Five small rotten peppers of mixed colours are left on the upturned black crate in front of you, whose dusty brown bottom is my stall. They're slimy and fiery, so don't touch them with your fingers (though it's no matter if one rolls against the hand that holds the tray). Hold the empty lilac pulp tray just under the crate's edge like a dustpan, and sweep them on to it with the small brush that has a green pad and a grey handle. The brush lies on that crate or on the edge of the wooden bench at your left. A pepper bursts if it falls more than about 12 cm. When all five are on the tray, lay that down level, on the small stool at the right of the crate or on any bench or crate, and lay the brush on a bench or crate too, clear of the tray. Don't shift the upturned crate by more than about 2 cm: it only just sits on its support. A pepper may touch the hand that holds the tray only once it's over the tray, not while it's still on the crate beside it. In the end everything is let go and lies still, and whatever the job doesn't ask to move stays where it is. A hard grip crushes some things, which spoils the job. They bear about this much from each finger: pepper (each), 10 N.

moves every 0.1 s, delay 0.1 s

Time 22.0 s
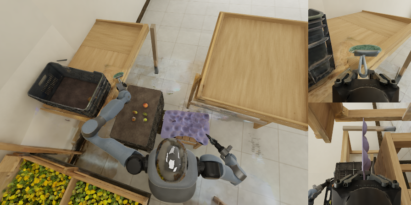C565 R589868320437500577497600498005e608788231 L388780433465553577591500541026e375710299

R499491505503500502496 L499498500
R499491505503500502496 L499498500
R500492505
R499493505
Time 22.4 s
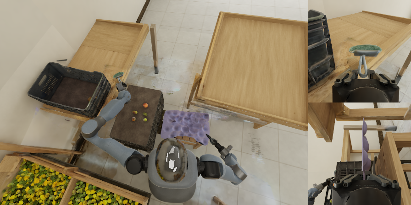C565 R589867320436499577497600499005e608788232 L388779433465553577591499541026e375710298

R499495504
R500497502
hold
hold
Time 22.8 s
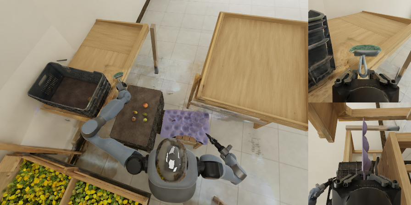C565 R588866321437497577496600501005e608788232 L388779433465553577591499541026e374710298

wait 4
R499498500 L502499498498504501490
R498495500 L504498495496508503490
R497491500500501500496 L507497490493515505490
R496487500 L512497486491520507490
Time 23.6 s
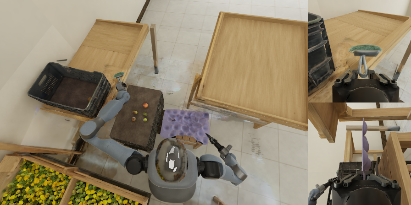C565 R588865322437496578496600501005e609787230 L389778431470555578594504533026e373709295

R493483500500500502496 L514494481489525509490
R493481500 L518494479487530510490
R493480500501500502496 L516493478486531511490
R492480500 L515493478486530511490
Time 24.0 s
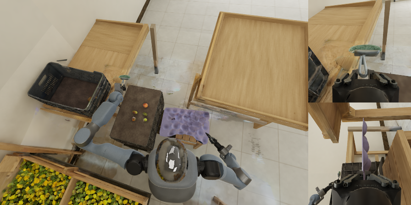C565 R586858322438495578494600501005e612783225 L396776424492566575598520492026e368707285

R492480500501501501496e512484490 L513492478486529511490
R493479500501501502496e512483492 L512492478486529511490e509468501
R490481499 L512493479486530511490
R490481499 L511494480487530511490
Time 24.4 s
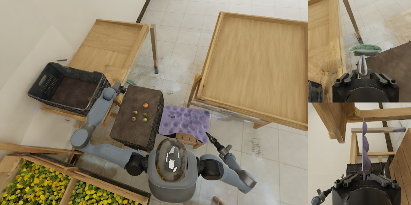C565 R584851322440493580492600503005e616777221 L404774414512580559579529445026e370699283

R492480500500500502496 L509497480486529511490
R492480500 L510498479486529512490e529460523
R491480500500500502496 L510499480487529512490e532464526
R493479500 L509500479486530512490
